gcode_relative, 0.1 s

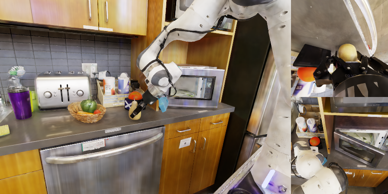R 589 195 28, 49 38 -78, -61 79 0, 74. Camera -33 616 349, 75 -60 -28, -61 -79 5

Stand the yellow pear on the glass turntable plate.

G91 G1 X-0.1 Y-0.1 Z0.5 A0.0 B0.0 C-0.3 S33.3
